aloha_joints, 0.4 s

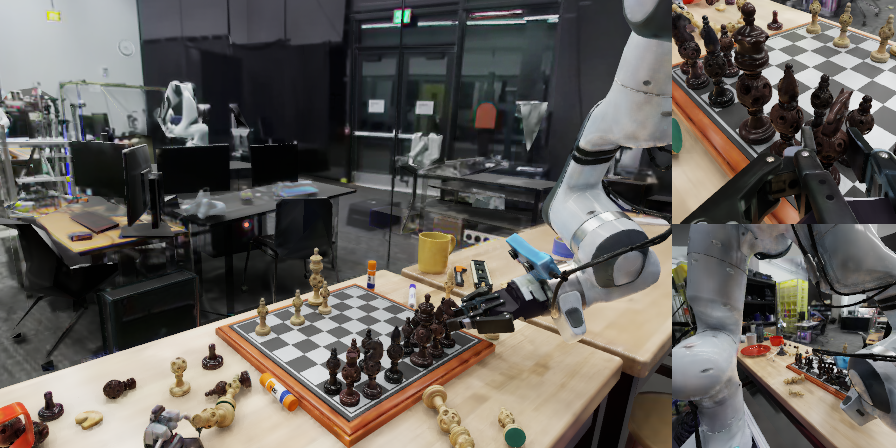R joints -26 11 -25 -144 78 101 24, 420 -153 71, 64 69 -34, 74 -68 0, 25. Camera 58 465 412, 72 -65 -24, -67 -74 3
[-0.446, 0.196, -0.431, -2.517, 1.355, 1.771, 0.421, 0.29]

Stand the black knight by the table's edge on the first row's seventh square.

[-0.452, 0.188, -0.429, -2.522, 1.353, 1.770, 0.423, 0.00]
